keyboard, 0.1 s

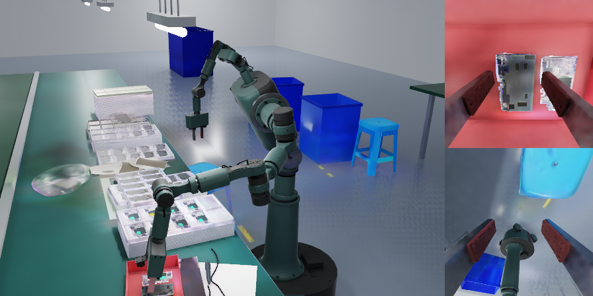R -147 828 2456, 3 100 -8, 70 4 72, 55. L -217 827 1082, -20 98 -3, -16 0 99, 55. Base. Head 11 62. Camera 871, 0 34 94, 100 0 0

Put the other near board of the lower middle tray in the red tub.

R> x1 L> r6 z7
